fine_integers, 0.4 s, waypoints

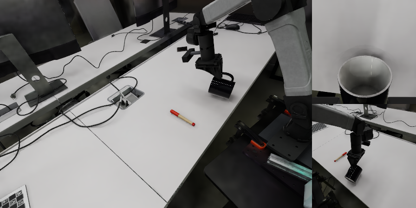R 331 -70 112, -18 -8 -98, 41 -91 0, 12. Camera -26 458 527, 66 -34 -67, -57 -81 -14
33099,-7030,11207,30178,6534,-2932,1192

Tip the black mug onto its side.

31084,-7531,10798,29893,6628,-4326,0
